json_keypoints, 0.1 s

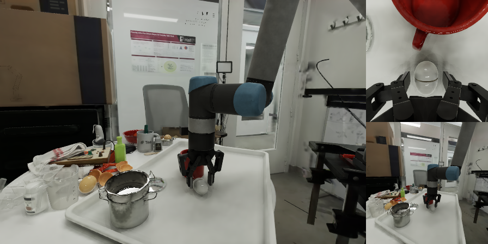R 439 5 39, 0 0 -100, -79 -62 0, 54. Camera 296 481 309, 38 -91 -18, -92 -39 0
{"arm": {"points": [438.6, 4.9, 158.9, 467.8, 27.4, 38.9, 410.1, -18.0, 38.9]}}

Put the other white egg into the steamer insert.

{"arm": {"points": [438.7, 4.8, 157.8, 451.9, 14.5, 37.8, 426.5, -5.4, 37.8]}}
